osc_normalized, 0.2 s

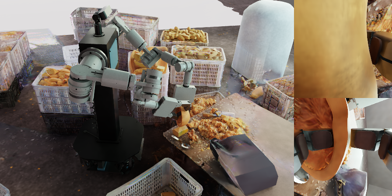R 593 35 522, 75 47 -46, 52 0 85, 4. L 541 104 399, -11 -11 -99, 98 17 -13, 72. Camera 456 -1499 1675, -9 82 -56, 99 10 0

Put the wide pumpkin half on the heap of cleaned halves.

[-0.003, 0.001, -0.002, -0.005, -0.004, 0.004, 1.00, -0.011, 0.001, -0.014, -0.003, 0.002, -0.004, 0.06]
